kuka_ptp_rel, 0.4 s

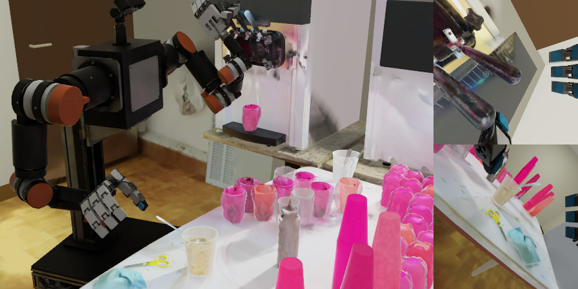R joints 86 -86 29 69 -97 -130 -31, 278 -477 138, 78 0 -62, 1 100 2, 141, tips -102 -34 150, -162 -199 128, -134 -218 125, -105 -237 123. L joints -130 -93 143 -102 0 -84 132, 264 445 686, 18 97 14, -96 14 24, 114, tips -109 45 144, -140 179 140, -110 195 139, -78 206 138. Camera 981 -1682 862, -32 88 -34, 94 34 0

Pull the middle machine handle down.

L: PTP_REL {A1 2.79, A2 0.11, A3 1.32, A4 0.44, A5 2.33, A6 -2.17, A7 0.83}
L: GRIP(116.9)
L: SET_thumb({thumb_x -18.6, thumb_y 4.5, thumb_z -4.1})
